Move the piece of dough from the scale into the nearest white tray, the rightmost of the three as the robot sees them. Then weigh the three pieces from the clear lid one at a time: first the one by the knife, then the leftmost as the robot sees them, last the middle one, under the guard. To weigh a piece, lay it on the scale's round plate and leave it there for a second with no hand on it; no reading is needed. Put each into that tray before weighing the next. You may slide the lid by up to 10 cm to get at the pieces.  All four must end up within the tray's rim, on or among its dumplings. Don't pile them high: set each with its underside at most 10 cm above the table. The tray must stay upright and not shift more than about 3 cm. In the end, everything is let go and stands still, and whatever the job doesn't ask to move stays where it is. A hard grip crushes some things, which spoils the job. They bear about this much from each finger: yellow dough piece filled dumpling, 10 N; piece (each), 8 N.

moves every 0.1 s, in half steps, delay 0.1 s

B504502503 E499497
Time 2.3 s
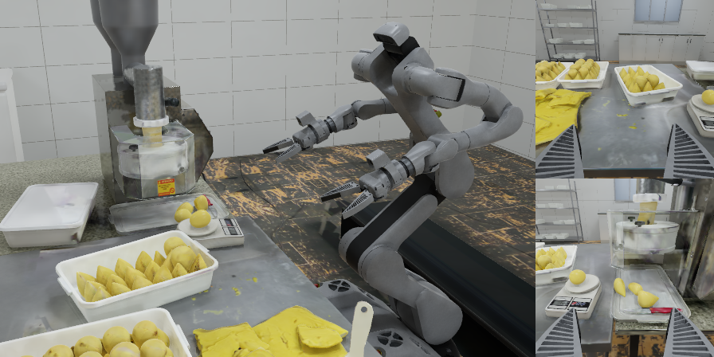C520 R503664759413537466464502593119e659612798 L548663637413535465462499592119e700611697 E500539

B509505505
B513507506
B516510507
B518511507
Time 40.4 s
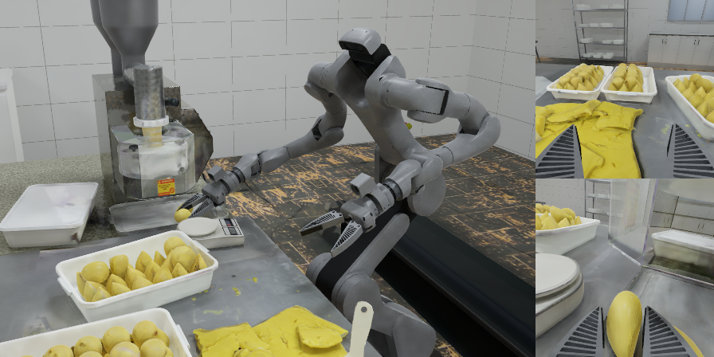C520 R426709723430536438431488571054e564647769 L532664578421535450446499584119e671611664 E500539

hold
hold
hold
R502500501500500500487
R502500501500500500487
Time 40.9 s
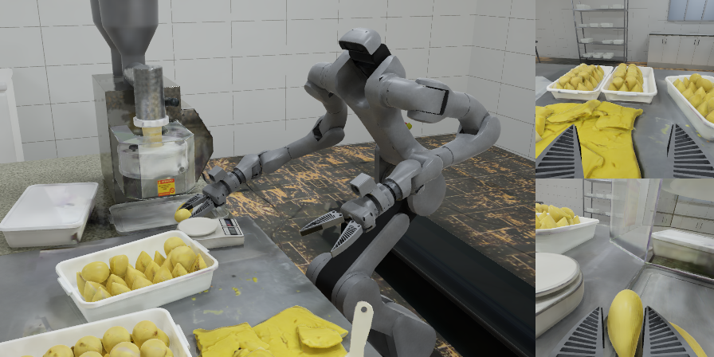C520 R426709723430536439431488572051e565647768 L532664578421535450446499584119e671611664 E500539

R503498499500500500495
hold
hold
hold
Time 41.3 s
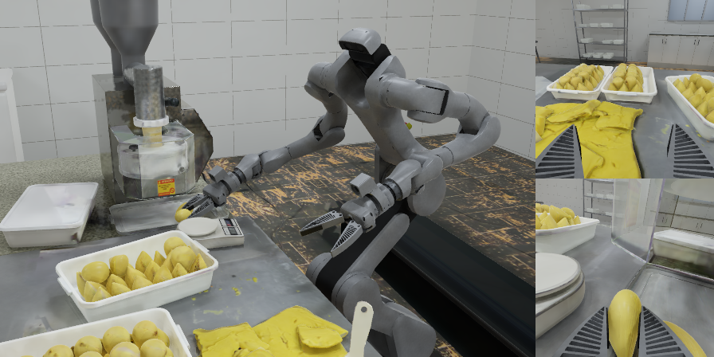C520 R426709723430536439431488572041e565647769 L532664578421535450446499584119e671611664 E500539

R499500502500500500494
R499500502500500500494
hold
hold
hold
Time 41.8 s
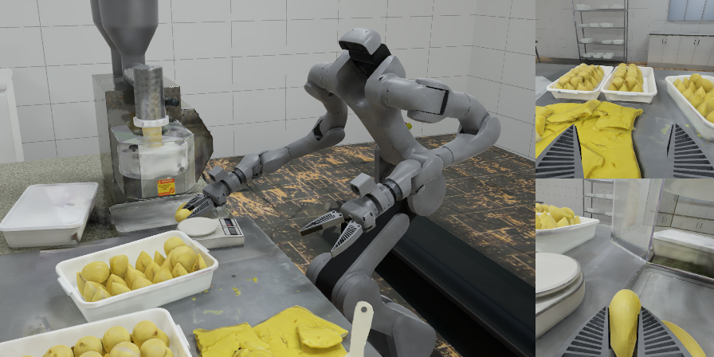C520 R426709723430536439431488572037e565647769 L532664578421535450446499584119e671611664 E500539

hold
R505484503
R512466507
R530460520
R548466529
R560472536
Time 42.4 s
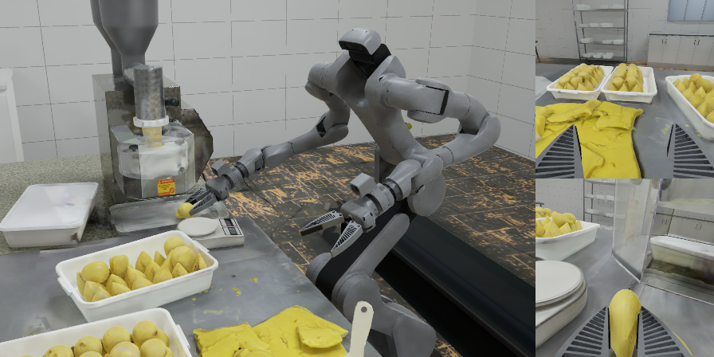C520 R430703725430536439431488572037e570644771 L532664578421535450446499584119e671611664 E500539

R565472540
R565476540
R563476539
R538484523
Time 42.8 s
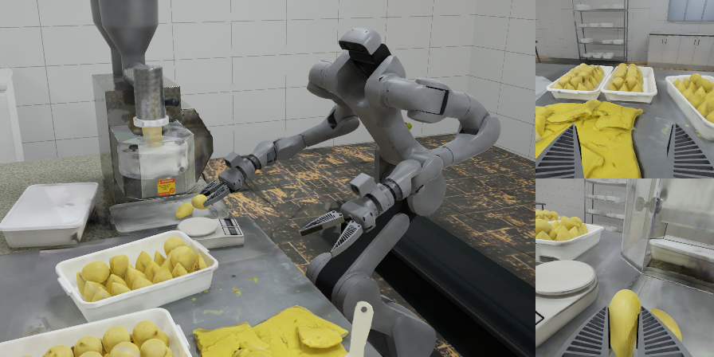C520 R442698733430536439431488572037e579637774 L532664578421535450446499584119e671611664 E500539

R514494508
R500494500
R498494499
R498494499
R498494499
R500494500
R500496500
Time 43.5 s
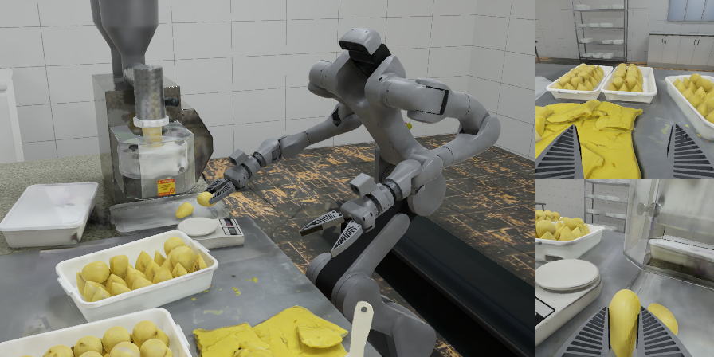C520 R445697735430536439431489572037e583634774 L532664578421535450446499584119e671611664 E500539

hold
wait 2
R517486475
R536474449
R551472416
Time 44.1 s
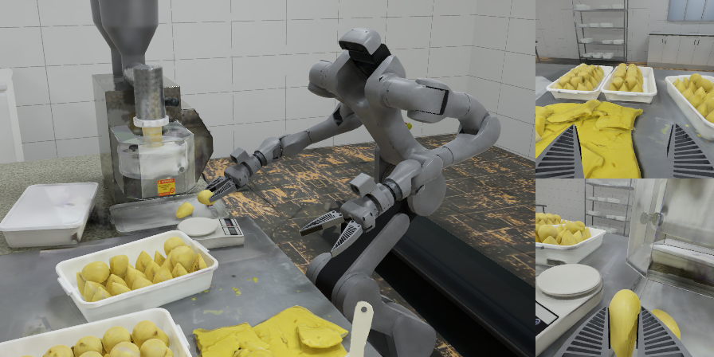C520 R447694731430535438431488572037e585633774 L532664578421535450446499584119e671611664 E500539

R554466397
R523470385
R494478379
R459488383
